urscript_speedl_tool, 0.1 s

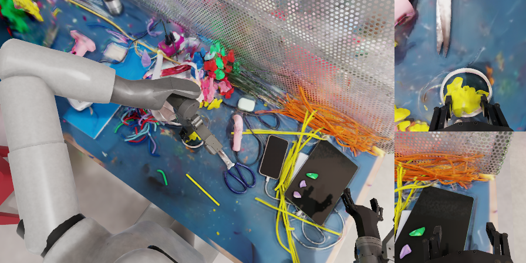R 478 728 -20, 31 55 77, 93 1 -38, 72. L -16 819 194, 9 99 -10, -73 0 -68, 45. Camera 846, 0 97 24, 100 0 0

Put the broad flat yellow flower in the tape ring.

speedl(in_tool([0.000, 0.000, 0.000, 0.00, 0.00, 0.00]), a=5) # right
rq_move(0) # right
speedl(in_tool([0.000, 0.000, 0.000, 0.00, 0.00, 0.00]), a=5) # left
rq_move(127) # left
